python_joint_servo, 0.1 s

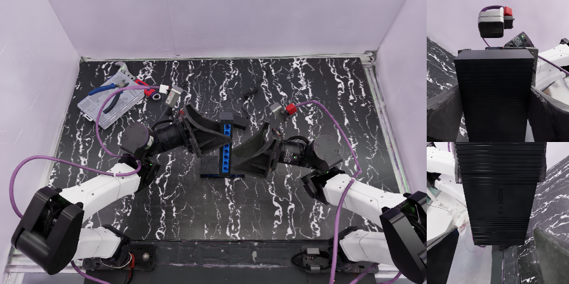R joints 30 72 26 64 -52 55, 187 -19 259, 11 98 18, 76 3 -65, 86. L joints -30 74 34 60 43 -56, 229 10 305, 25 -93 26, -77 -3 64, 65. Camera -171 13 959, 50 3 -87, 1 -100 -3
right.servo_j([0.525, 1.262, 0.449, 1.117, -0.908, 0.966])
right.gripper.move(0.086)
left.servo_j([-0.530, 1.292, 0.601, 1.048, 0.743, -0.973])
left.gripper.move(0.065)

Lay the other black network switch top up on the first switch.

right.servo_j([0.525, 1.274, 0.466, 1.107, -0.903, 0.962])
left.gripper.move(0.024)
